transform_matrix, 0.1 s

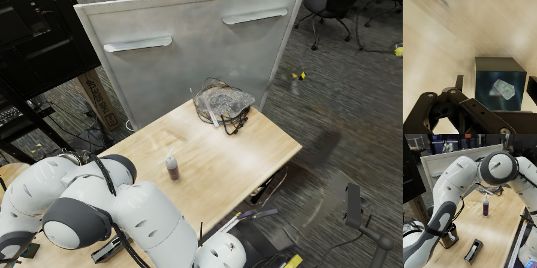R 493 441 28, 0 0 -100, -60 80 0, 76. Camera 7 -6 946, 42 -35 -84, -64 -77 0
matrix: -0.798 -0.603 0.004 0.493 -0.603 0.798 -0.001 0.441 -0.003 -0.003 -1.000 0.028; gripper: 0.076

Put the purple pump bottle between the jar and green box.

matrix: -0.795 -0.606 -0.004 0.493 -0.606 0.795 0.000 0.442 0.003 0.002 -1.000 0.032
